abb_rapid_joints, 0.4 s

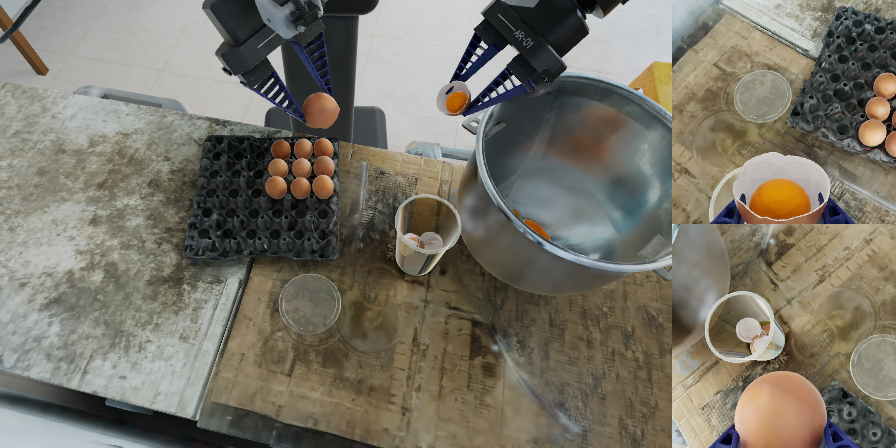R joints -98 -52 47 -87 -96 80 -65, 470 -5 396, 34 51 -79, 63 -74 -21, 38. L joints -54 83 -20 -103 115 68 122, 432 173 366, 32 -67 -67, -92 -40 -5, 37. Camera 820 17 783, -46 0 -89, 0 100 0
T_ROB_R: MoveAbsJ [-98.4,-52.4,47.0,-87.5,-95.6,80.5,-64.5], vmax, fine, tool0;
T_ROB_R: g_MoveTo 37.8;
T_ROB_L: MoveAbsJ [-53.8,83.4,-20.2,-102.8,115.2,68.5,122.3], vmax, fine, tool0;
T_ROB_L: g_MoveTo 36.8;

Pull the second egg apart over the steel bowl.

T_ROB_R: MoveAbsJ [-110.0,-47.1,50.9,-89.4,-86.6,83.6,-62.8], vmax, fine, tool0;
T_ROB_R: g_MoveTo 31.2;
T_ROB_L: MoveAbsJ [-55.7,88.2,-15.9,-90.0,121.0,79.3,131.0], vmax, fine, tool0;
T_ROB_L: g_MoveTo 26.4;
